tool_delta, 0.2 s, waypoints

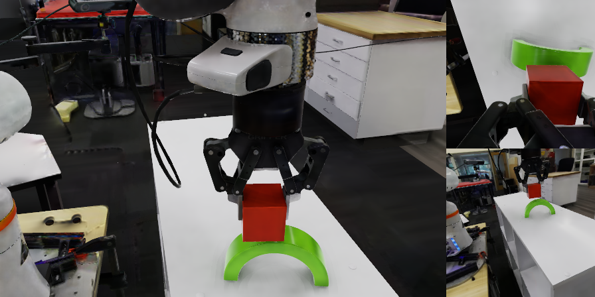R 48 276 374, 1 100 0, 100 -1 2, 51. Camera 401, 0 45 89, 100 0 0

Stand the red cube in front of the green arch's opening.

R479513504500500508460
